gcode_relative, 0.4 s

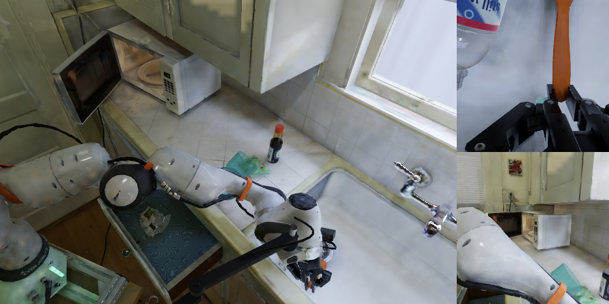R 299 -766 -117, -19 -30 -94, -6 -95 31, 18. Camera -113 -658 827, 64 27 -72, 40 -92 1

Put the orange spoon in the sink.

G91 G1 X-0.3 Y-2.0 Z0.0 A-0.2 B0.0 C0.1 S41.9
